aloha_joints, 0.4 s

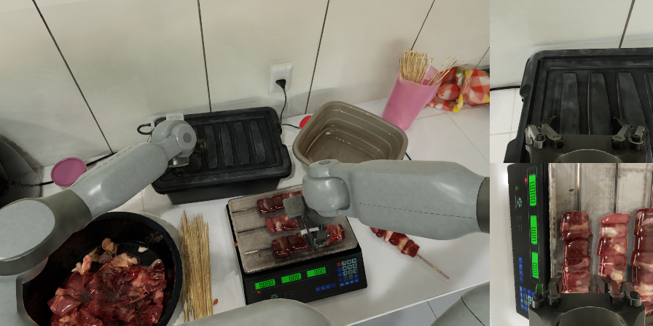R joints 95 49 -144 122 53 -31 -41, 373 -314 146, 9 -10 -99, 100 -1 9, 56. L joints 144 86 -96 -56 -145 28 -47, 733 -47 153, 59 -7 -81, -12 -99 -1, 83. Camera 72 -49 972, 56 -16 -81, -26 -96 0
[2.505, 1.502, -1.671, -0.981, -2.523, 0.484, -0.812, 0.93, 1.659, 0.855, -2.508, 2.121, 0.930, -0.540, -0.717, 0.63]

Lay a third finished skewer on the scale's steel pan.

[2.518, 1.505, -1.665, -0.974, -2.513, 0.475, -0.801, 0.74, 1.665, 0.895, -2.536, 2.119, 0.972, -0.504, -0.687, 0.64]
